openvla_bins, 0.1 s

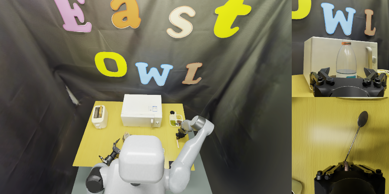R 340 460 1340, -12 68 73, 99 5 12, 9. L -227 442 1234, 55 -73 41, 83 43 -35, 89. Camera 1382, 0 -62 -78

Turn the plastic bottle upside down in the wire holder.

128 127 127 128 128 128 0 128 128 129 128 128 128 255
